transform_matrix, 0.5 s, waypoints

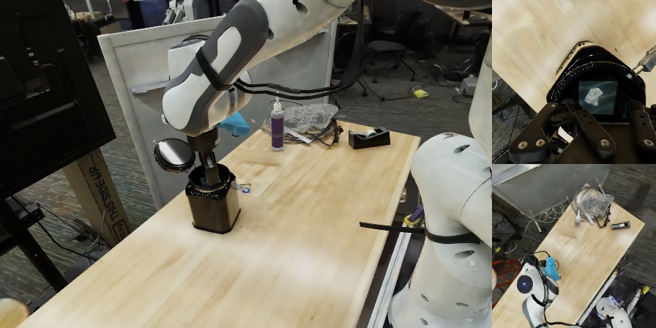R 537 0 132, 0 -2 -100, -77 63 -1, 50. Camera 112 421 599, 48 -66 -58, -83 -55 -6
matrix: -0.635 -0.773 0.000 0.537 -0.773 0.635 -0.018 0.000 0.014 -0.012 -1.000 0.132; gripper: 0.050

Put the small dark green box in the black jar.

matrix: -0.647 -0.762 0.003 0.540 -0.762 0.647 -0.003 0.000 0.000 -0.004 -1.000 0.127; gripper: 0.010
